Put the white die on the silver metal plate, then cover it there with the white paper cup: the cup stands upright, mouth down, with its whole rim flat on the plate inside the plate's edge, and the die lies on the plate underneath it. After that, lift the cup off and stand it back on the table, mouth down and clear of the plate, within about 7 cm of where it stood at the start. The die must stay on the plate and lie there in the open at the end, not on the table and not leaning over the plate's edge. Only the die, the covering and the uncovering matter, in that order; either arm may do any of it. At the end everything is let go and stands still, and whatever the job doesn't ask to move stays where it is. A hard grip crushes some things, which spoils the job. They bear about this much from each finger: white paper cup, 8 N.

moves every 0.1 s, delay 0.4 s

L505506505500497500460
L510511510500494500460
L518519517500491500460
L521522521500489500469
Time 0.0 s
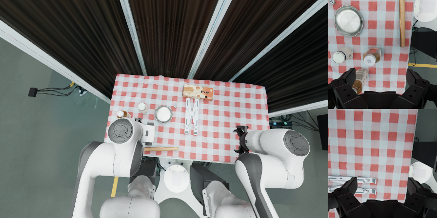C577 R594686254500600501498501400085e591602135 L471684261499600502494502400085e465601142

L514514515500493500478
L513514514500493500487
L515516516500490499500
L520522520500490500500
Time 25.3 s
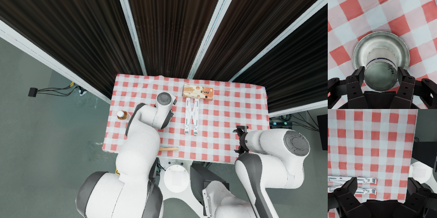C577 R594686254500600501498501400085e591602135 L502742300500600499585500448055e475604215

L500503501
L500503501
L499503500
L499502500
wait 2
L500493500
L500484500
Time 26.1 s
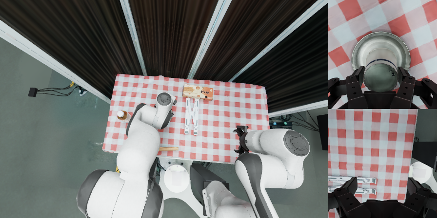C577 R594686254500600501498501400085e591602135 L502743300500600500585499448055e475604216

L500472500
L500465499
L501478498
L501493498
L501501499
L502498500
L501496500
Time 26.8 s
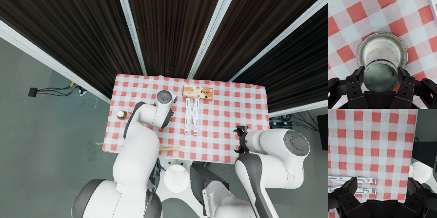C577 R594686254500600501498501400085e591602135 L502733300500600500585500448055e475601211

L500498499
hold
hold
hold
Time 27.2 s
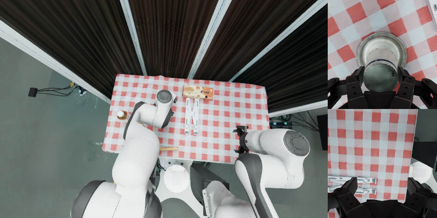C577 R594686254500600501498501400085e591602135 L502733300500600500585500448055e475601210

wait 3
L491499502
L482500505
L470500508
L467501509
L478501506
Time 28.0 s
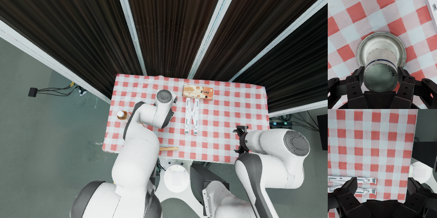C577 R594686254500600501498501400085e591602135 L502733300500600500585500448055e474601210

L479501507
L475502509
L464502512
L464505511
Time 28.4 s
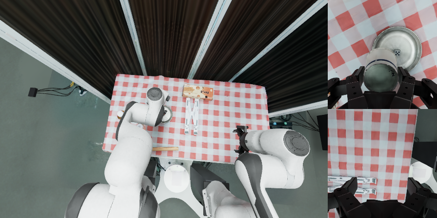C577 R594686254500600501498501400085e591602135 L490733303500600499585500448055e472601210

L471507510
L476508509
L484506507
L489508505
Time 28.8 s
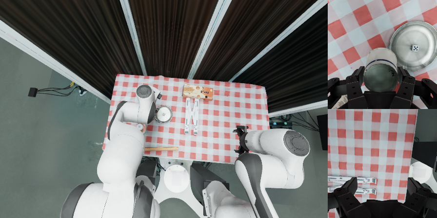C577 R594686254500600501498501400085e591602135 L478733306500600500585500448055e469602212

L492510504
L489512505
L490510504
L494506503
